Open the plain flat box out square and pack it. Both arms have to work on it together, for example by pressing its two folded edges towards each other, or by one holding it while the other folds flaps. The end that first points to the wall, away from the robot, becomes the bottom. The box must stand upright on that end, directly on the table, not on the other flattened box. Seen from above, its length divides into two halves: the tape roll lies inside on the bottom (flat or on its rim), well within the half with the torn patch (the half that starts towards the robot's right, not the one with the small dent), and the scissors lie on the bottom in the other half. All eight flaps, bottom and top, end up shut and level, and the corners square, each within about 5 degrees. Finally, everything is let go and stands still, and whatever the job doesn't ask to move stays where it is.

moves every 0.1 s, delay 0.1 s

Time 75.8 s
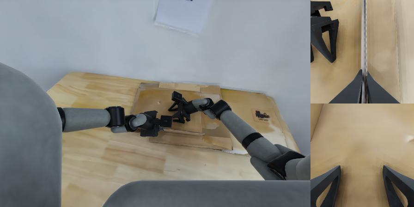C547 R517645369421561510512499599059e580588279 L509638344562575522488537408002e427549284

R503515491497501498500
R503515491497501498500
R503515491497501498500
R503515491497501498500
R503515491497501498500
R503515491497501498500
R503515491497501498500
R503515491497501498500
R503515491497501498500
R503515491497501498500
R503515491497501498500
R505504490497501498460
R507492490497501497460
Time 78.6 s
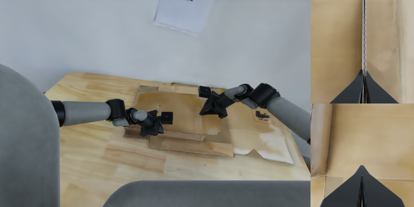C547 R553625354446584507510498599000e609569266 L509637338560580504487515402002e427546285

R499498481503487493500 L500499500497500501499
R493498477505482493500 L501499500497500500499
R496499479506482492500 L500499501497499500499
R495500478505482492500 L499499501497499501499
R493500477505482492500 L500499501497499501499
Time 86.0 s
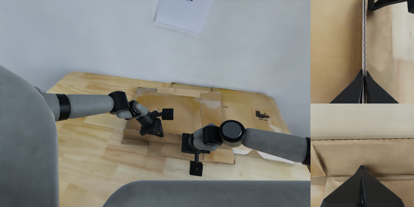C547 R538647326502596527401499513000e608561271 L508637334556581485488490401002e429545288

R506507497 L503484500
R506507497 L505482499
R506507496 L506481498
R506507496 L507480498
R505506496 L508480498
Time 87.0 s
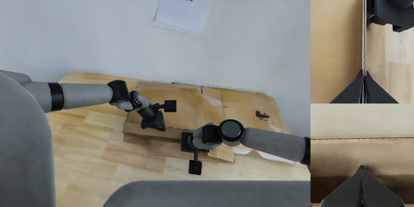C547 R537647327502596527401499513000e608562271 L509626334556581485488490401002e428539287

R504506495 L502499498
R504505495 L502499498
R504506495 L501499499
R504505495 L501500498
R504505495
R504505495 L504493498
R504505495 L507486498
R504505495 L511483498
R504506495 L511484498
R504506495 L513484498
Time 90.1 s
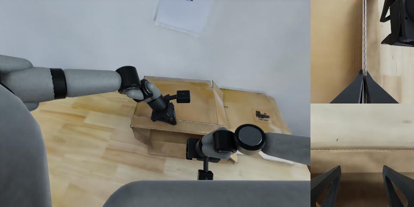C547 R544636312503597525401500512060e615547263 L519614333557581484487490401002e430534289

R527482485e508454485
R528482484e505451484
R532479488
R522483498503500499500
R520485493
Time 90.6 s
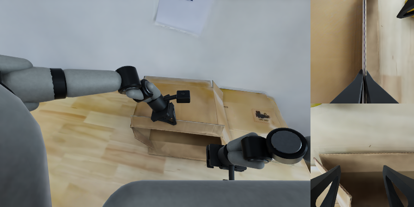C547 R558629305505597525401501514060e618528254 L519614333557581484487490401002e430534289

R521484486
R529481483
R522487492
R520488491499502500500 L499500499
R523485489497503502500 L500500499502500500499
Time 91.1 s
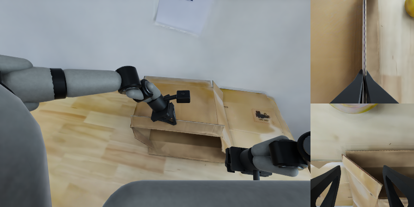C547 R567624299503597525401499513060e617514245 L519614333557581484487490401002e430534289

R523487490497503500500
R520491499495507501500 L500500499504499499499
R515495504492511504500e497498496 L499500498505500499499
R520496510490513504500 L499500498507500499499
R517495513490513505500 L499500498507500499499
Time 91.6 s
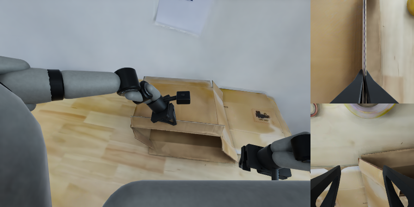C547 R579621295501599510405498531060e615509241 L519614333558581489487496401002e429534288

R514494515491513505500 L500500498508500499499
R515497508488513505500 L500500498508500499499
R516498507488513505500 L500500498507500499499
R515498510489513505500 L499499498507500499499
R515499507488514505500 L499499498508500499499
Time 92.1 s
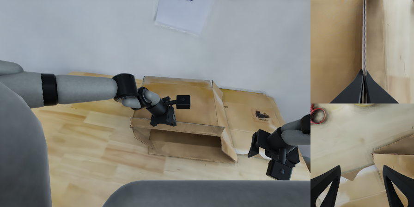C547 R586619302492599493416497554060e616511246 L519614332559581499488508401002e427533285

R515500507488514506500 L499500498508500499499
R513501510490514506500 L500500498508500499499
R513502513491515506500 L500500498509500499499
R511503517493516506500 L500500497510500498499
R512505521495516506500 L499500497510500498499
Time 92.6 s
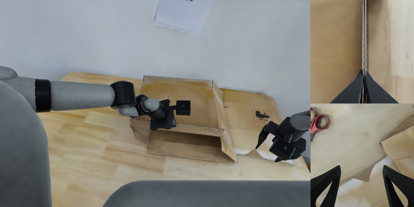C547 R595620308479596482435500576060e617517252 L518614331560579510488522403002e425533283

R512506522496517506500 L499501496510500498499
R512506523496517507500 L500500496511500498499
R511506522495517506500e498514516 L500500496511500498499
R509506523496517506500e497514516 L500499497511500498499
R502506525498517505500 L500500497511500498499
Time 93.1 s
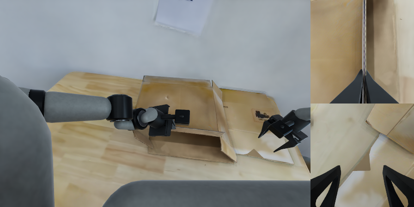C547 R602624318463591483461501592060e617524259 L518615329562575524488539409002e423533280

R499505530500518504500 L500500496511500498499
R497509526499519504500 L501500496511500498499
R495513522499519505500 L501500496511500498499
R494513523500519504500 L501500496511500498499
R494511525500519504500 L500500496511500498499
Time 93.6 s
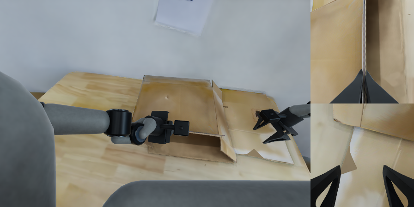C547 R601628331454589497494500600060e616530264 L518616328563568537490555417002e422536279

R492513524500515503500 L501501496512500498499
R490516522500512503500 L501502495514500498499
R485520519500507502500 L501503495515501498499e496520493
R484521515500503501500 L500504495515500498499e495523491
R487516511 L500502495511499497499
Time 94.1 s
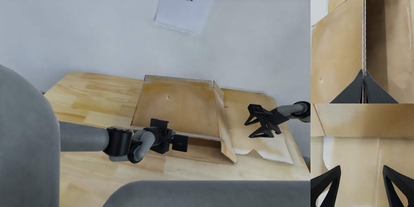C547 R597636341451587505512500599060e615537268 L518618325566555551491573433002e421541277

R491513508 L500503496513499497499
R494510508 L499503498516500498499
R496508506 L499506496511500499499e496523488
R496504503 L500505496513500498499e495528484
R498502502 L499505496517499497499
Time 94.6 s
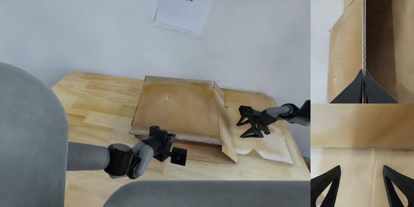C547 R593641344450587505511501599060e613542271 L518618324568539562494587451002e420552273

L498505496511499498499
L498507495508499498499
L497503499512500499499e497528475
L499505497512500498499
L502507491510500498499
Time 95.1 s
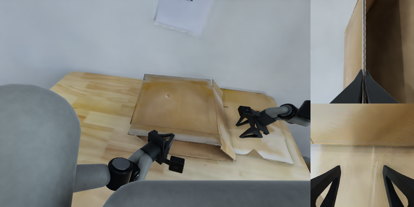C547 R593641344451587505512500599060e613542272 L517621325567523570496596472002e419566262

L502505494511500497499e504533467
L500504496512500497499
L502505492506500498499
L503503492
L503499497e501505492
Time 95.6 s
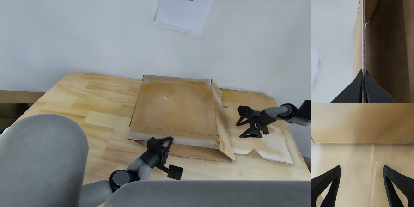C547 R593641344451587505512500599060e613542272 L516623323567512573499599485002e421578251

L502497499e500504493
L502498498
L502498498
L501498500
L501498500
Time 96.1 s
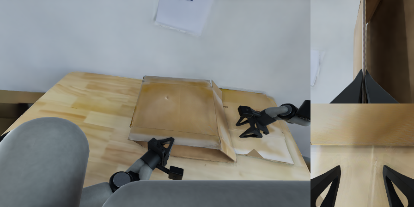C547 R593641344451587505512500599060e613542272 L517623323567511573499599486002e421579250

hold
hold
hold
hold
hold
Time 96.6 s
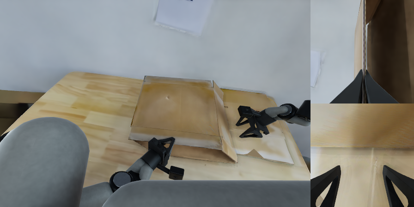C547 R593641344451587505512500599060e613542272 L517622323568510573499599486002e421578250

hold
L499500500500500500540
L498500499500500500540
L495500491500500500540
L491500483500500500529e494497481
L483500477498500500516e488490477
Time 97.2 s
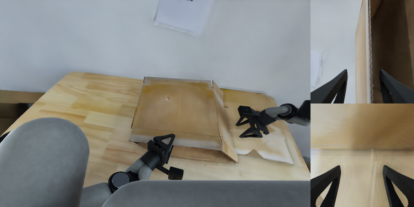C547 R593641344451587505512500599060e613542272 L516621320568510572499599488053e419576248

L477502473494499501507
L470502477490499502500
L463499487488498502500
L464499493489498503500
L466498492488499502500
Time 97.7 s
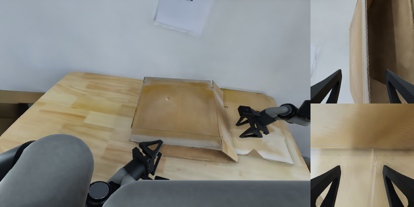C547 R593641344451587505512500599060e613542272 L502619313567522571496597474059e411563242

L466500491485499503500
L477502490491500502500
R499498498 L477499493491499502500
R498497498 L484497493493498499500
R499497500 L477497493490498502500
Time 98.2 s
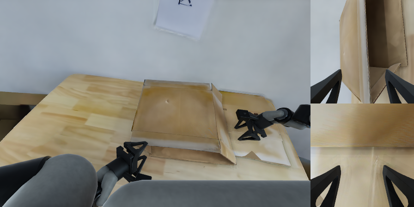C546 R592646350451587505512501599060e610545279 L489623316566535566493591459059e405551249

L480496496494497500500
R498503497 L474493496492498501500
R499504498 L468494497487498503500
R498504498 L477495497490499503500
R500505500 L487494506
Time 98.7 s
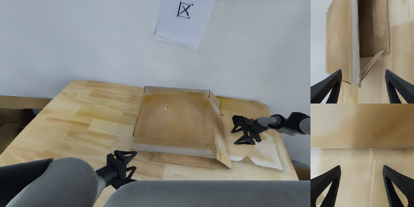C546 R596661346451587506512500599060e611559277 L483638310564548560490583445059e408555248

R502508499 L495499503
R500507498 L496501501
R500503499 L496502500
L496501502
L497500502
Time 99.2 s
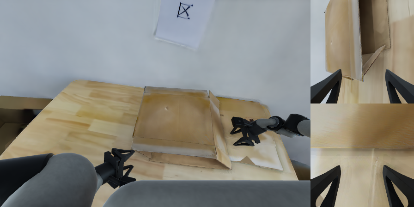C546 R597663346451587506512500599060e611561278 L483639311564548561490583445059e408552250

L498499501
hold
hold
hold
hold
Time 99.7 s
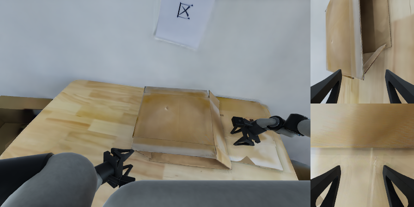C546 R597663346451587506512500599060e611561278 L482639311563548561491583445059e408549251

L486498505493498502500
L472497510485497503500
L464495515482499506500
L463495514482499506500
L468497517481499506500
L472500522481499506500e501489498
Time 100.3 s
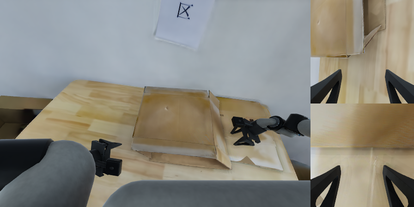C546 R597663346451587506512500599060e611561278 L467639317556568547491561422059e409539256

L485499517490500504500e500499495
L494498524493500502500
L497503528489500502500
L491505533488499503500
L496504535489499503500
